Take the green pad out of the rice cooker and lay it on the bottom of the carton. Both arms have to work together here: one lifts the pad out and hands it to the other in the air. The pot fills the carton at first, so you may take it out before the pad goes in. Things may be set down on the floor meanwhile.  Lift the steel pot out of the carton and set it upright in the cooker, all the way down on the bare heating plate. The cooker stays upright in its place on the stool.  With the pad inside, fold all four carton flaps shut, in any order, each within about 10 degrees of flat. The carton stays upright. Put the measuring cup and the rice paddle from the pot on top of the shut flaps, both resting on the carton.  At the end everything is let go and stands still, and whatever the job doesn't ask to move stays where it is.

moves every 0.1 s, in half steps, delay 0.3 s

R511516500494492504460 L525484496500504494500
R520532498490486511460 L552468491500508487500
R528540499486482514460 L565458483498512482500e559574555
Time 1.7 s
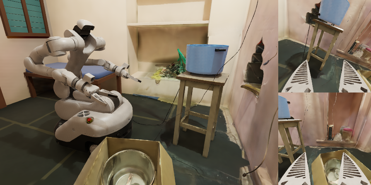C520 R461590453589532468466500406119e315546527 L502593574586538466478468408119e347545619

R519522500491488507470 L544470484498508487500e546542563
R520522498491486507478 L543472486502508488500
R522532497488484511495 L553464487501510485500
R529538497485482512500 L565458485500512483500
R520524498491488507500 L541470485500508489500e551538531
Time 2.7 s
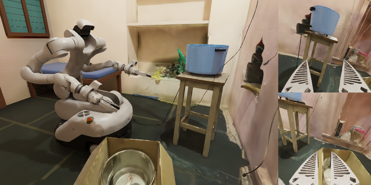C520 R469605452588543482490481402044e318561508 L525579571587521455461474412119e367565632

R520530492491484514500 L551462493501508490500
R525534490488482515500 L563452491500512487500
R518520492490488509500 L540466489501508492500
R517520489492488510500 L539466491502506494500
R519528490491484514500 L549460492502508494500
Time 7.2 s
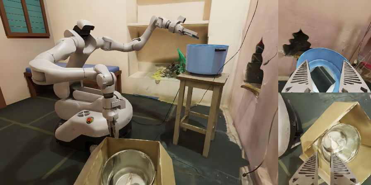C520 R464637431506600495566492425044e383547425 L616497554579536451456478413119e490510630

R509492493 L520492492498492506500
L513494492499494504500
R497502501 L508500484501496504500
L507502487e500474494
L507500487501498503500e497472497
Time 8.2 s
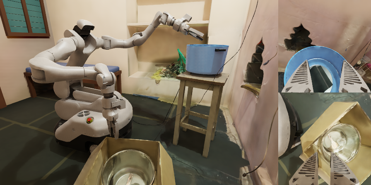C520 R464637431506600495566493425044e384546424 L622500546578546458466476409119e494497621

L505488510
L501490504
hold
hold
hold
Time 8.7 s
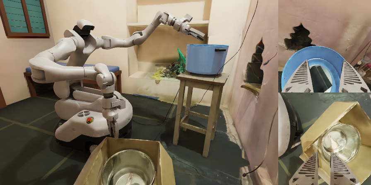C520 R464637431506600495566493425044e384545424 L622500544578546459466476409119e493495620

hold
L527514503496484499460
L553528506492468497460
L537530496496478501460
L538532494496478501479
L555534507492468497487
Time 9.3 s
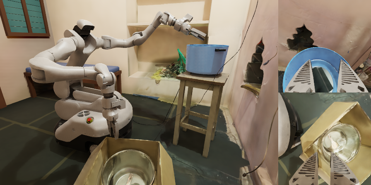C520 R464637431506600495566493425044e384545424 L628501546583544467477474406075e494497618

L539530499494478500500
L539534497494478500500
L555532507494468498500
L535524498496478499500
L522516493496486501500
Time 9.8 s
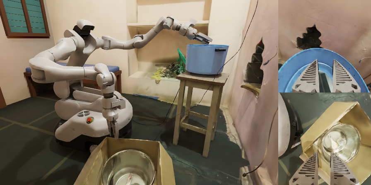C520 R464637431506600495566493425044e384545424 L638508548589542482496469405053e497501609

L527516501496482499500
L532522499496480499500
Re506492496 L532518494494482498500
Re506490496 L521532495495490502500
R508494496 L511548493496496505500
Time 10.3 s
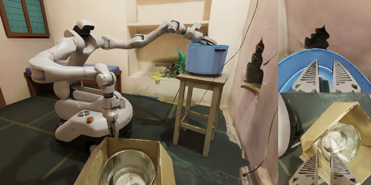C520 R464637431506600495566493425044e384545424 L647515549591541498513466407053e498499597

L503552497497500508500
L499548496500502506500e498498487
R497532501501502503500 L495532496500502506500
R496562499503502503500 L492522504497502508500
R495574502504502506500 L490516503497502508500e504510512
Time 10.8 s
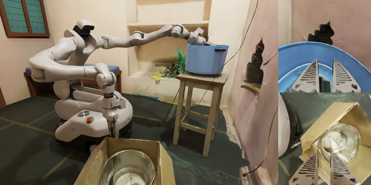C520 R464637431506600495566492425044e385546424 L650526548589545500519464409053e497494588

R492578506504502506500 L489520502499502508500
R497578501503502503500 L485532495501504509500
R496576501503502503500 L486528497501502509500
R493576502505502504500 L486526504501502509500
R495578502505502504500 L483528500500504511500
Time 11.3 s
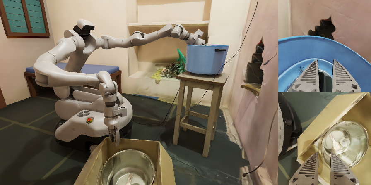C520 R464653430503600498565496424044e386551427 L648530548587550498519463409053e497494589

R495570502 L485526499499504510500
R497568503503500503500 L484530503499502510500
R496570501 L480532502500504513500
R498570499 L476538502499504515500
R497568501 L475536499499504515500e501502509
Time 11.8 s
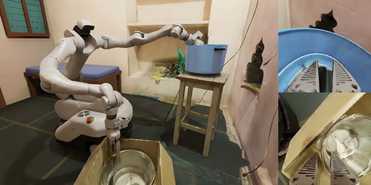C520 R464670430501600501564500423044e388559431 L645534548583555496520463409053e497494591

R497566503 L477534500500506513500
R497566503 L474540491500508513500
R497542501 L481532493501504509500
R497518501 L491522501e496484492
R498506499499500502460 L494516500501500504460e496482492
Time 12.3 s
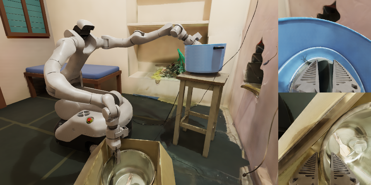C520 R464685430500600501564501423044e390565436 L641539549577563492520464409053e497494592

R500500500500500500460 L500500500500500500460
R500500500500500500474 L500500500500500500465
R500500500500500500489 L501498503500500500490
R500500500500500500489
R500500500500500500489
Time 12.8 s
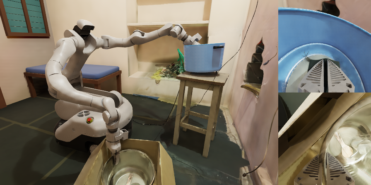C520 R463688430500600501564501423011e391566438 L640541548577564492520464409001e497493592

hold
hold
hold
hold
hold
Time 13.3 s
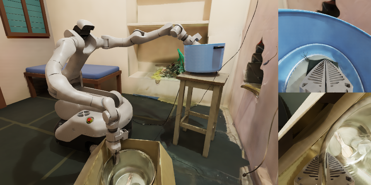C520 R463688430500600501564501423011e391566438 L640540548577564492520464409000e497492591

L498502499499500502540
L498502499499500502540
L498502499500500500540
L501500498500500500518
L499504502500500500508
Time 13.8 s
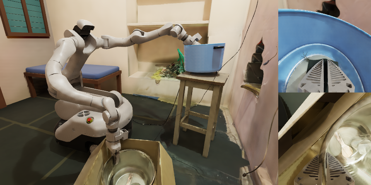C520 R463688430500600501564501423011e391566437 L640541548576564491520464409034e497491591

L499504502
L499506502
L497506501e499494497
L497506501e498492495
L500500500
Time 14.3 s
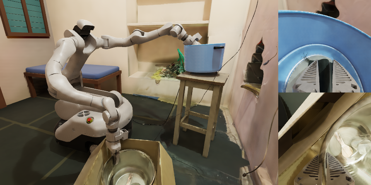C520 R463688430500600501564501423011e391566437 L640540548577563491519464409050e497491591

L500500500
L499500496
L500500494
L499500496
hold
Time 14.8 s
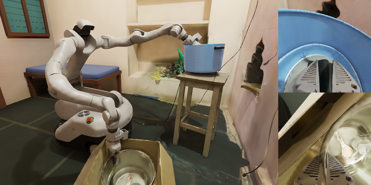C520 R463688430500600501564501423011e391566437 L640540548576564492520464409050e496491591

hold
hold
L492502499502504501507
L486502504503504503507
L484512509502504505505e504516518
L485516507502504507500
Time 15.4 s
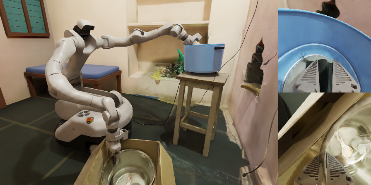C520 R463688430500600501564501423011e391566437 L639539547576564491519465408053e496491591

L488514511502504507500
L487512506502504507500
L489506500502504505500e499500502
L489506500e501504504
L488512487501504504460
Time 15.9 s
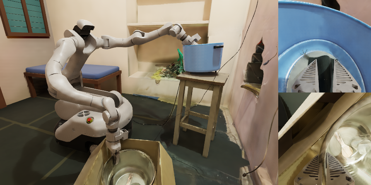C520 R463688430500600501564501423011e391566437 L636543548573568490518467407057e497493594

L497512503501502503460e498496499
L501498504500500500461e499500502
L494508492499502502480
L494512498501500503490
L500500500500500500490
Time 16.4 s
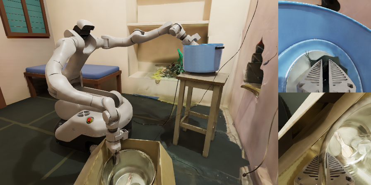C520 R463688430500600501564501423011e391566437 L635542549572569489517468407016e497491594

L500500500500500500490
L504508495
L504508495
L501508496e497486490
L499506497
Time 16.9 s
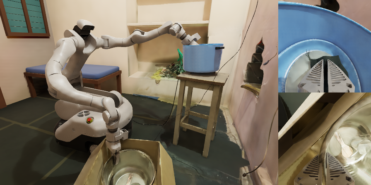C520 R463688430500600501564501423011e391566437 L635542548572568489516468407011e497491594

L497506497
L497506497
L499506497e503508503
L499506497e503510503
L497508497
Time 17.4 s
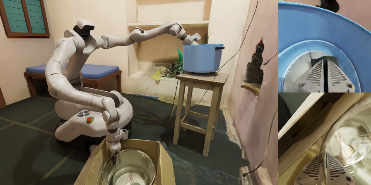C520 R463688430500600501564501423011e391566437 L636542548572568489517468407011e496488592

L496508499
L496508499
L496508499
L498506499
L498506499
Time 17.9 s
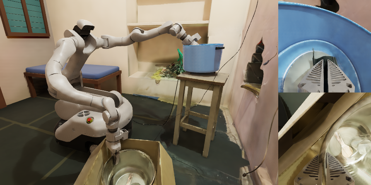C520 R463688430500600501564501423011e391566437 L636542548572568489517468407011e496488592

L498506499
L498506499
L498506499
L504496499501500498490
L513486500502498494490
L519476500501496492490
L520470498500496489490
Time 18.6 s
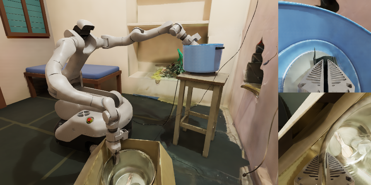C520 R463688430500600501564501423011e391566437 L636542548573568489516467407011e496488592

L522460497500498487490
L522454497500498487490
L517436506501496485490
L509418510502496484490e515554531
L505414510500496483490e511548527
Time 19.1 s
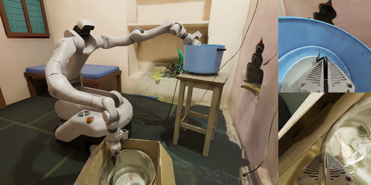C520 R463688430500600501564501423011e391566437 L640535547578562491516467407011e496490592

L505416510502496484490
L504446506500498489490
L502476505
L502494507
L501496504
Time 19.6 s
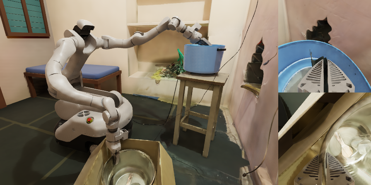C520 R463688430500600501564501423011e391566437 L641516548585552493513466407011e498496595

L501494504
L501494503
L501496503
L501496503
L500496500
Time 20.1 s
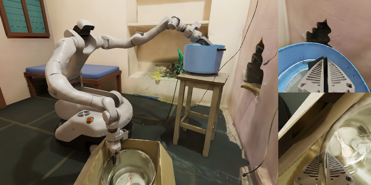C520 R463688430500600501564501423011e391566437 L641516549586551494514465407011e498497596

L500496500
hold
hold
hold
hold
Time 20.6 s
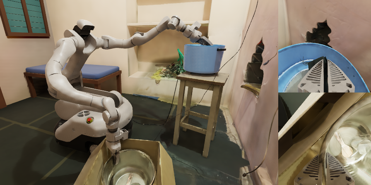C520 R463688430500600501564501423011e391566437 L641515549586551494514465407011e498497596

R503480486486500493490
R506458470471502486490
R502440475474504489490
R498430482481506493490
R505440487487506495490
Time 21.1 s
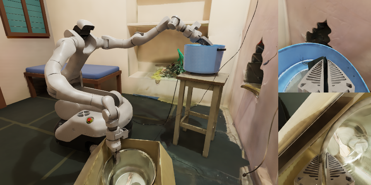C520 R465683429505600493564491423011e389566437 L641515549586551494514465407011e498497596

R504454489491504497490
R503460491494504498490
R508462488494504498490
R508468490
R506474494
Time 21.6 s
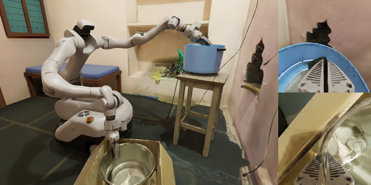C520 R464671427507598483560482422010e386564435 L641515549586551494514465407011e498497596

R504476495
R508466490494504498490
R514454486492504497490
R521422469491500495490e534412453
R533396454490492492490e515414459
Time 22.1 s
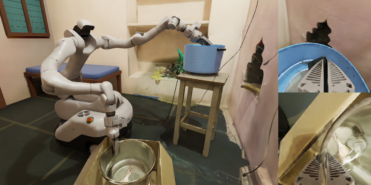C520 R463667429506599484560484422010e387559432 L641515549586551494514465407011e498497596

R533396456490488492490
R521434476495492496490
R517436476495492496490
R507428475497488497490
R505418474497484497490
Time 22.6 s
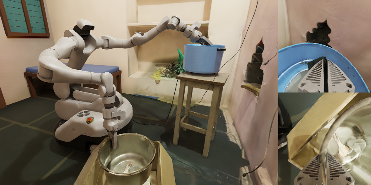C520 R463653426507598481564481425010e391543423 L641515549586551494514465407011e498497596

R512438477495490496490
R522422474493488491490 L494454500499502497490e499490497
R519400471489482490490 L487406502499504496490e494466500
R538382482488474485490 L479384493500508494490
R556384499489470483490 L477378488498510493490
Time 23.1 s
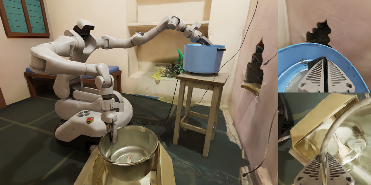C520 R464638422510597480571479433010e386533420 L641514550586551494514465407011e498496596

R556424528495472490490 L479396495498508495490
R552460546498476495490 L478412496499508496490
R548480557499474497490 L478422496499508496490
R533484537499482497490 L486450497499506496490
R533490539500484500490 L469468497499512497490
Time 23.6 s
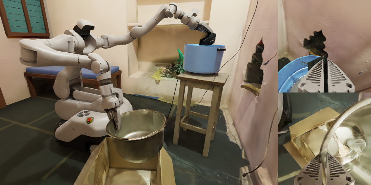C520 R473617424523595477583469453010e380526419 L636487550588547488507463407011e495485597

R540492548500482500490 L448478498501520498490e520562535
R551492560498476499490 L440484506503524499490
R535494538498484499490 L463498504503516499490
R535494540500484500490 L475506504503510499490
R540496548500482500490 L473512499502512501490
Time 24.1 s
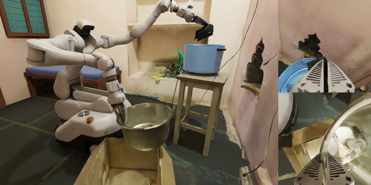C520 R482615437526595482590470468010e389526419 L626475549586544475493461408011e495486602

R548494562500476500490 L468512501502514501490
R535494540498484499490 L480510502500508500490
R535500540498482499490 L478512496502508501490
R538508549498478499490 L473514482504518501490
R530504536500484500490 L482506491502512501490
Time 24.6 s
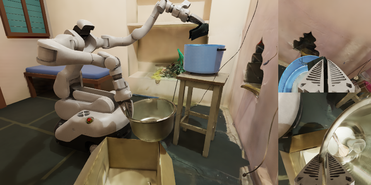C520 R489615448527595486594471480010e398526419 L620475551584543468485461409011e497493606

R515500512500494500490 L499506510
R505498498 L499504502
R504496499 L500506500
R503496499 L501506498
R503496499 L501506498
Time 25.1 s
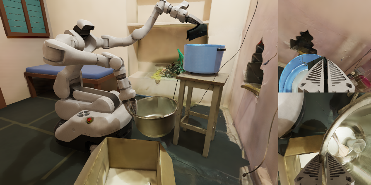C520 R494617455527596489595472491010e404526421 L617475549582543462479461410011e497494607

R504496499 L499504497
R504496499 L499504497
hold
hold
hold
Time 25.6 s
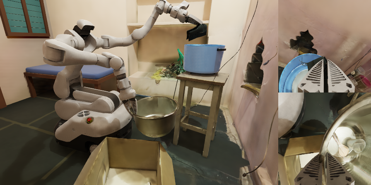C520 R494617455527596489595472491010e404526421 L617476549582543462479461410011e497494607

hold
R509502512498494499490 L484502498499506497490
R517506523498488499490 L468502499497510497490
R525520543498478499490 L470506513496506499490
R528534552499472502490 L476508532494500500490e467492599
R527538554499472502490 L482504538494500500490e475502572
R524546551499472504490 L481498525494504498490
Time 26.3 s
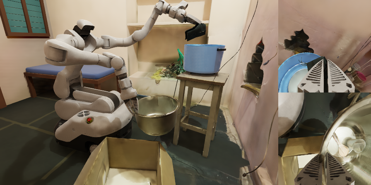C520 R497617458529595490596471496010e406526421 L612476544579542455471462412011e495494613

R522556550499472504490 L474498508494508498490
R520554545501474503490 L475502499496508499490
R516558540501474503490 L456504497494514498490e476514551
R511564536499474504490 L436504496491520495490e463520569
R508568537499472504490 L430502511489520494490
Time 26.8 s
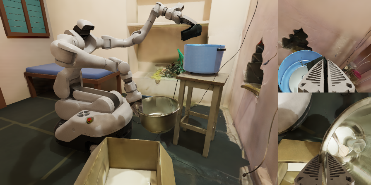C520 R504626470528596496594473519010e414529424 L606477548577539451467458415011e490495628

R505546527499482502490 L454506509494512498490
R504550525499482502490 L455518501496512499490
R507564528499476502490 L437518492493518495490e457514555
R503576533501472504490 L429526492492522497490e446514562
R500552523501482503490 L457520506496512499490
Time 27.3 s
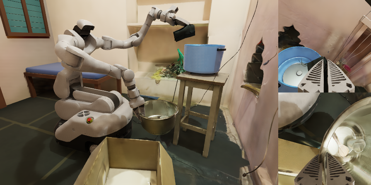C520 R508638477527596500590475537010e419533428 L592477547570533437454455424011e484500639

R500552523499482502490 L460524500498510499490
R504564529499478502490 L447536488498514499490
R502576535501474504490 L440548483497518501490
R498552525501482504490 L462540488499512502490
R498552525499482504490e511532523 L468546489501508503490
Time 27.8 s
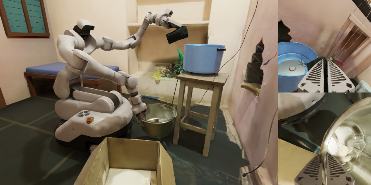C520 R511653483525597504581477554010e424538432 L576482544560528425441453434011e475505650

R503562529499478502490e515538531 L462552482501510503490
R498574535501474504490 L459566479503510503490
R494552528501482504490 L473548486503506503490
R496546524501486503490 L478550484503506503490e500528500
R498548523501484503490 L473554480503506503490e503536499
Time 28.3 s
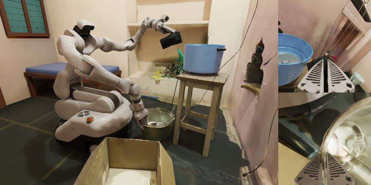C520 R514667489522597507570479568010e429545439 L566493540552529420435453440011e470510654

R494556523501482504490 L468576472506508506490
R493540519501488503490 L477556481505504504490
R492532516502494501490 L481548483503504503490
R493532513500494500490 L478558479505506504490
R492536512499494502490 L471568473505506504490
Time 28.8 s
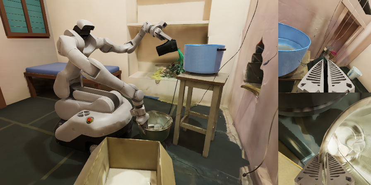C520 R515676492520598509562480576010e433549446 L560506536548533419434453442011e468516655

R490528511 L477544481503504503490
R490528509 L478548479502504505490
R490532505 L476554477505506504490e502528494
R490536505 L471566475505506504490e502532494
R489528507 L479544482503504503490
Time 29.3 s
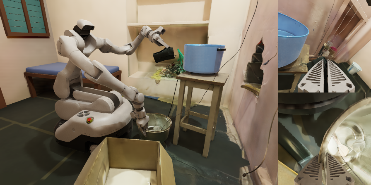C520 R516681494520598509560481578010e434552450 L555519531544538419433453442011e467521655

R488528509 L479548482503504503490
R489532507 L478556479505506504490
R488536504 L471566475507508505490
R487526506 L479546482503504503490
R489526507 L478546484505504504490
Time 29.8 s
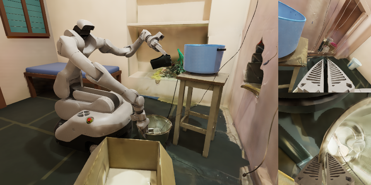C520 R516687494520598509560481578010e434556454 L550532527540543419432454443011e467526654

R491532507 L477558481508506503490
R489536507 L475568481511506504490
R487528508 L478544484507506505490e503496499
R487528506 L484542490509506503490e507490498
R489532507 L486552493512506502490
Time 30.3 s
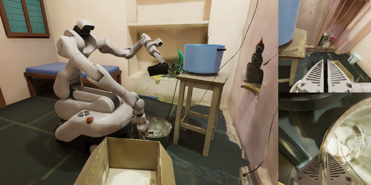C520 R516693493520598509560481578010e434559458 L544548522535549420431456443011e468529653

R489536507 L482564491516506503490
R488526509 L487540493510504501490
R487516508501496503540 L491538495513504500490
R489508507502496501540 L490558499518506502490
R490508505502498501533 L488564498520508503490e529480478
